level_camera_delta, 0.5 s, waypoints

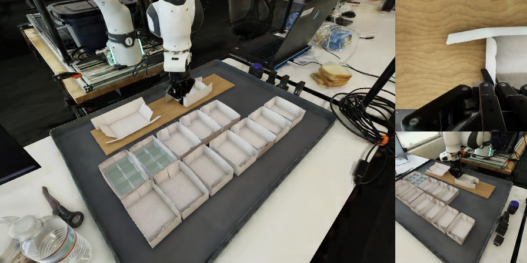R -61 458 611, -1 100 1, 74 0 67, 2. Camera 469, 0 72 70, 100 -1 0

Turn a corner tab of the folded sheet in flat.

R498499502499501499524
